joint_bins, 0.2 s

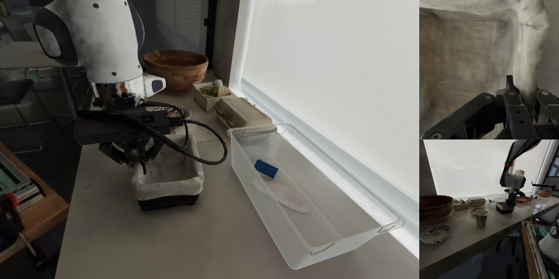R joints -16 20 -35 -146 43 163 -137, 238 -385 60, 4 -5 -100, -73 68 -6, 13. Camera 21 -691 396, 71 42 -57, 55 -83 8

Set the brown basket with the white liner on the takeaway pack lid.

149 112 102 122 97 121 152 1
